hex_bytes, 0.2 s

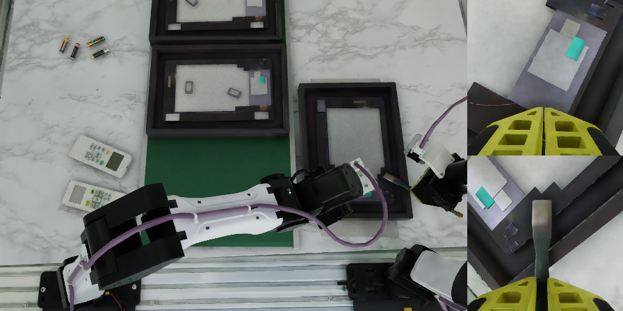R 344 801 181, -36 93 4, 65 22 73, 8. L 191 822 177, 55 79 27, 43 1 -90, 0. Camera 856, -2 95 30, 100 3 0

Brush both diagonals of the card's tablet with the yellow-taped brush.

8767D271A7ED804876FFF8897F2753800800800FFF
